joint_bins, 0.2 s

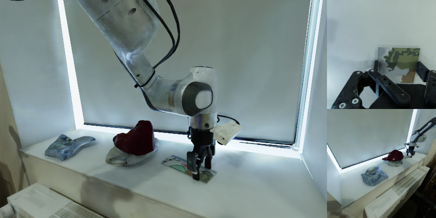R joints -48 49 14 -89 -14 137 -94, 559 -415 6, 0 0 -100, -89 45 0, 75. Camera 57 -441 339, 94 28 -21, 28 -96 -5

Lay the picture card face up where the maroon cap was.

128 128 128 129 128 128 128 255
